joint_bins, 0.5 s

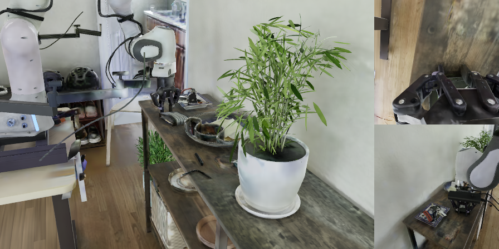R joints 3 23 -1 -135 0 159 77, 512 11 16, 1 -1 -100, 97 23 1, 37. Camera 120 -1325 553, 31 86 -39, 94 -34 1

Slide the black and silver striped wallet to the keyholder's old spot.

128 129 128 129 128 128 127 106
